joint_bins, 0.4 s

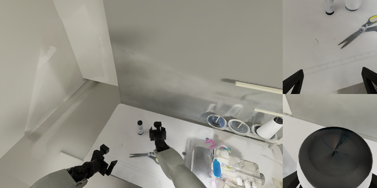R joints -12 1 26 53 -12 3 -17, 678 -24 113, 92 7 -39, 8 -100 1, 59. L joints 10 63 -59 -100 51 7 -6, 456 256 172, 61 -42 -67, -57 -82 -1, 88. Torso joints -122. Base. Camera 155 60 975, 71 2 -71, 0 -100 -2

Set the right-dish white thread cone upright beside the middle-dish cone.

127 127 132 128 123 129 128 255 128 128 128 128 128 128 128 253 128 128 128 128
